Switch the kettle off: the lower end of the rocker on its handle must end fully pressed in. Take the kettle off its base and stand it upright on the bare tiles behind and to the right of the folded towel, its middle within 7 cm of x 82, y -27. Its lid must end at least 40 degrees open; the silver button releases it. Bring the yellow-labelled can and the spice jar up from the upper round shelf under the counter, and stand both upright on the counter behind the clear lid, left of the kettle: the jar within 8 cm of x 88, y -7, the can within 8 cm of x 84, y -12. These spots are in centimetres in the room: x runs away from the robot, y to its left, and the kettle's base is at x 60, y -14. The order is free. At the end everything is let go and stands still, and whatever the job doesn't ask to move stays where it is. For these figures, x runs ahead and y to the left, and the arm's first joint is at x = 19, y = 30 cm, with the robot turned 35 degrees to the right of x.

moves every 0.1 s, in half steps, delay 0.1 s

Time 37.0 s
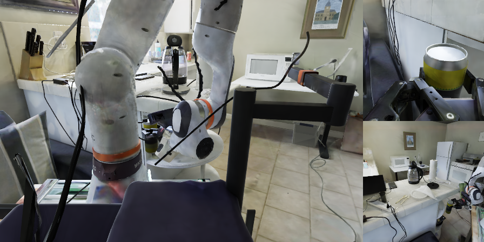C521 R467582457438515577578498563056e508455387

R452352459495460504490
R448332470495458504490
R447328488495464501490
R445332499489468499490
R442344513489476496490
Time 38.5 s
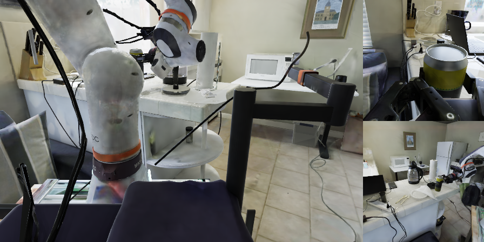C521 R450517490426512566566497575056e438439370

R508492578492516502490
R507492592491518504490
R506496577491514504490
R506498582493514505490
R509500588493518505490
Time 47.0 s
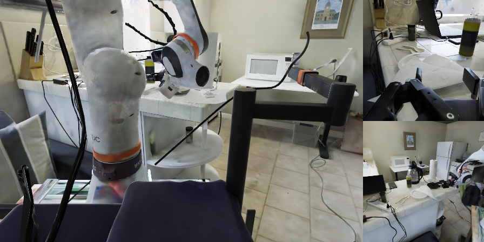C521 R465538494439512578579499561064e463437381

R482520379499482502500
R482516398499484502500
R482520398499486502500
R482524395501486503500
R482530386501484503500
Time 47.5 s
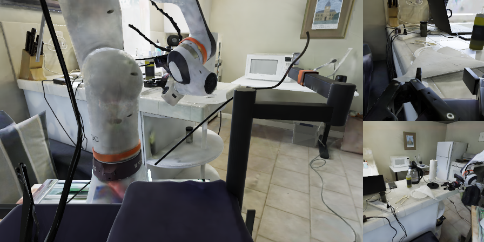C521 R466543479434512574574499567064e464437379

R484524403501488503500
R485530406501488505500
R482536407501488505500
R483546401500488507500
R483536417502492508500
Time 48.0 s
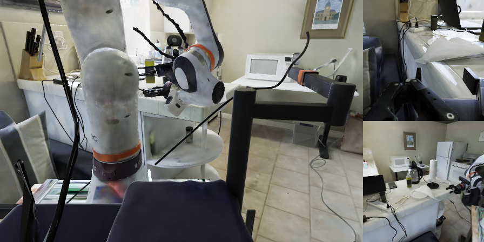C521 R468550464431514571571498570064e468437379

R486542423502496508500
R487550426500496507500
R487562421500498507500
R487554435499498506500
R490564448498504503500
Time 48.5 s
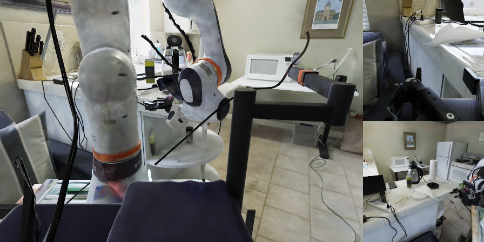C521 R470559453431513572572499569064e480439380

R493574459495508501500
R496584463494512499500
R492566470495510501500
R498566487495516501500
R504570505494522499500
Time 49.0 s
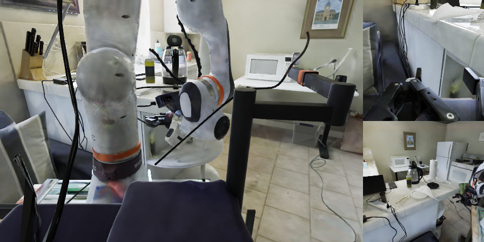C521 R473573449438518576578499563064e493444382

R511580518492526498500
R501558514496518500500
R497558526495520501500
R500564537494522499500
R501570547494526499500
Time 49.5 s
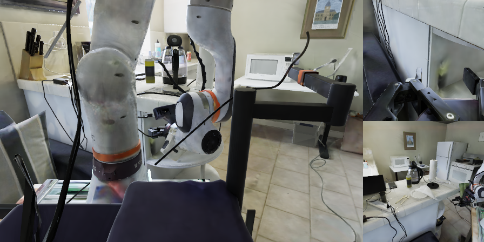C521 R478586452454525585588499548064e505451385

R496572555493526500500
R495574562495528501500
R496576564496528502500e577586539
R495574569498528503500
R498572572498530503500
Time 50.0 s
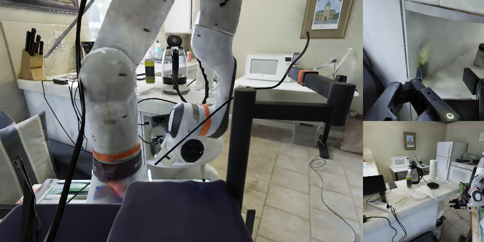C521 R482599462474529592596499528064e515462392

R499572575499530502500
R491550560501520503500
R493544565503520502500
R501540572505524503500
R506542582508530502500
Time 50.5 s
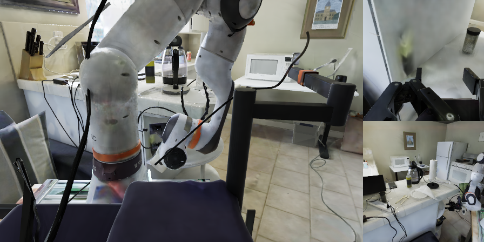C521 R486612472491533594600499510064e524477398

R497530570508522502500
R498530572508522502500
R503528575508524502500
R508526578508526502500
R504520574508522502500
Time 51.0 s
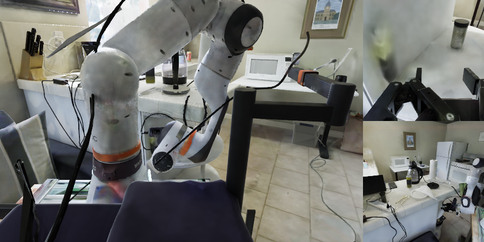C521 R489621483507532594600499493064e528489404

R502512565508518502500
R501504558508514502500
R502496552507512500500
R502492545507510500500e513532494
R501488539507508500500e514530487
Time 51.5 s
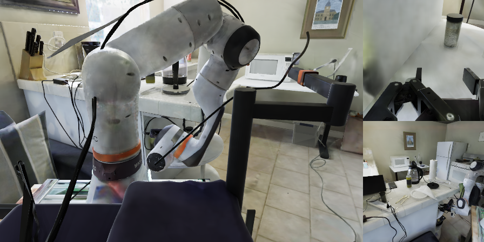C521 R492626492516532594599499484064e529498407

R498486536508508502500
R501484531506508501500
R504484530506508501500
R502482529506508501500e519526474
R500478525506506501500e519522474
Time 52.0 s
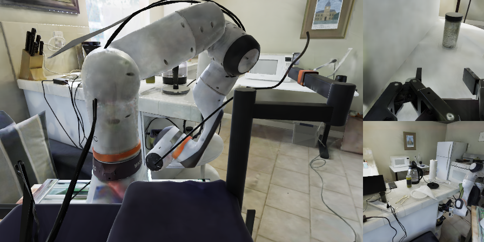C521 R493628495519531593598499481064e530502407

R498478520506504501500
R498478512505504503500
R496478511
R494474515
R494474515
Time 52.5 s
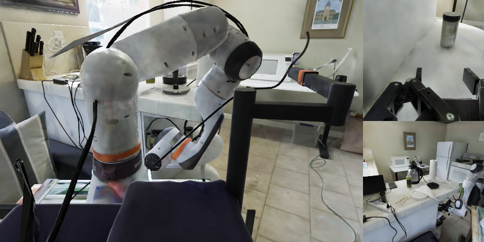C521 R493628496521530593598500478064e532505406

R493476512
R495484504
R496492500
R496496495
R497498494
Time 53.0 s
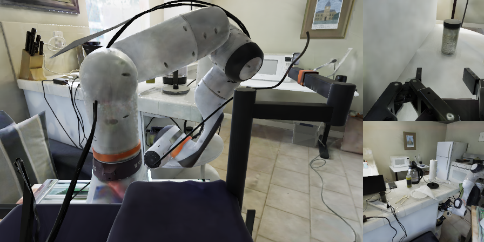C521 R493625499521529593597501478064e532505404

R496498495
R498498496
hold
hold
hold
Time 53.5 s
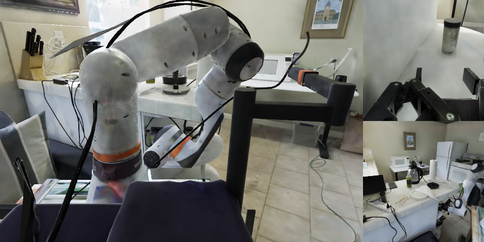C521 R492625498521529593598501478064e533505404

hold
R500504507e507512492
R502514529498500499500e522548466
R514520561497504501500e540598431
R539518594499510502500e547648393
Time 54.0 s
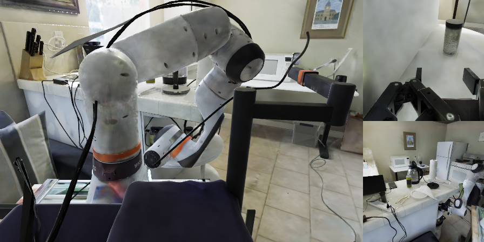C521 R492625500519530594598500480064e534509399

R576508613502516501500e543684368
R602502607504520500500e528692366
R599504582503520502500e510666390
R564514550502516504500e498624432
R523522529501510505500
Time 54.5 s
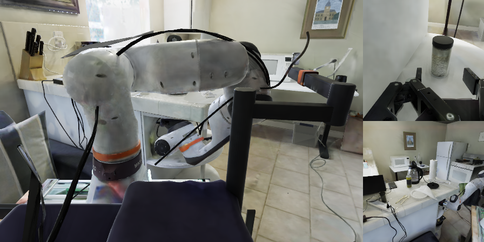C521 R508621515527528592596499472064e540527382

R494524519
R485520519
R488514516
R494512515
R494512510
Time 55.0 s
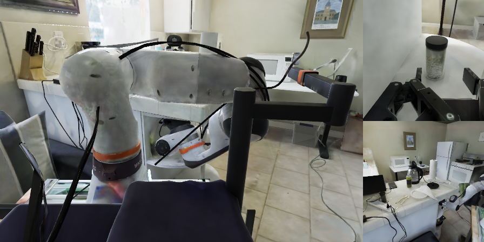C521 R508623517529527592595501470064e540535378

R495512509
R494508506
R496504502
hold
hold
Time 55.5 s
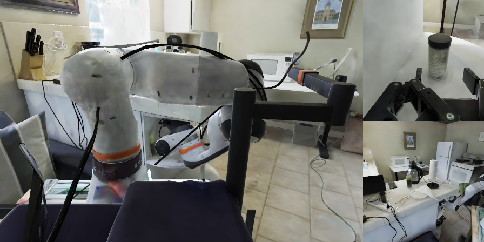C521 R507624518528528592595501470064e539536380

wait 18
R507500527503498499500
R516502553504496498500
R517502556e493472569
R518504570505496499500e487464592
R512506576506494497500
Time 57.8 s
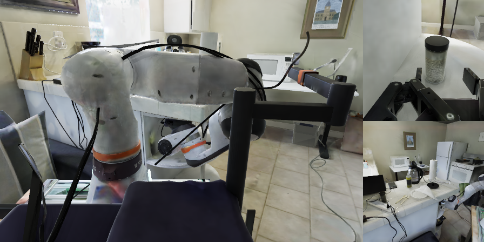C521 R510624522528527592596501470064e539534384

R511506573506494497500
R513508565505496496500e478462591
R513510554e478464582
R512510544
R512506539
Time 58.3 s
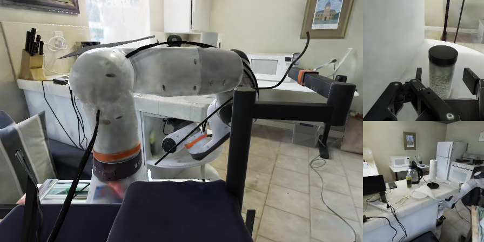C521 R511624531526525593596501473064e537530395

R509506528
R507510525e482478547
R508514523501498498500e481478549
R507512527
R508508530
